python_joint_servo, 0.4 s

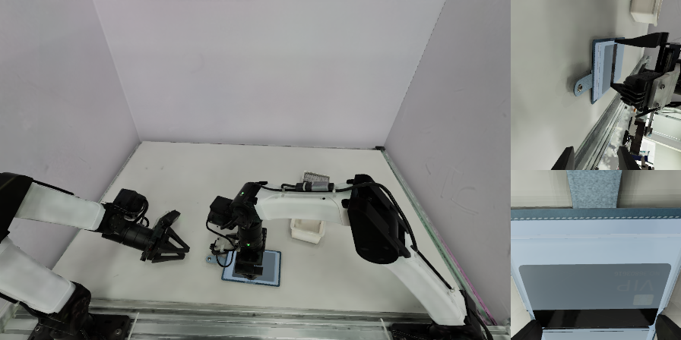R joints 67 140 117 -70 1 -17, 181 22 23, 0 -6 -100, 99 -10 1, 84. L joints -12 85 25 -13 61 -20, 179 211 65, -6 -88 -47, -3 -47 88, 33. Camera -183 19 664, 76 0 -65, 2 -100 2
right.servo_j([1.176, 2.445, 2.045, -1.229, 0.023, -0.296])
right.gripper.move(0.084)
left.servo_j([-0.210, 1.476, 0.430, -0.221, 1.060, -0.358])
left.gripper.move(0.033)

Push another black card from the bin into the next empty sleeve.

right.servo_j([1.137, 2.144, 1.481, -0.623, -0.094, -0.321])
right.gripper.move(0.077)
left.servo_j([-0.394, 1.591, 0.472, 0.072, 1.001, -0.619])
left.gripper.move(0.034)
